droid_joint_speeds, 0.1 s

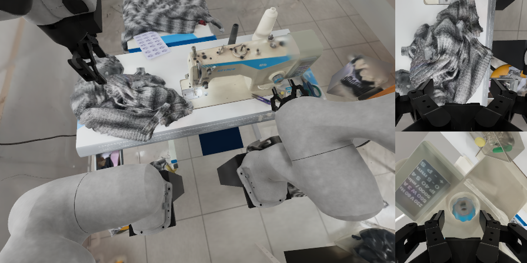R joints -85 28 7 -168 102 89 -106, 302 -399 112, 100 -2 1, 2 71 -71, 53. L joints 1 -40 0 -152 0 113 45, 340 234 320, 3 0 -100, -100 -1 -3, 85. Camera -6 34 660, 31 -6 -95, -20 -98 0

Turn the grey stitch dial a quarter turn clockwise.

[0.12, -0.01, 0.16, 0.05, 0.27, 0.03, 0.05, 0.38, 0.00, 0.00, 0.00, 0.00, 0.00, 0.00, 0.00, 0.00]
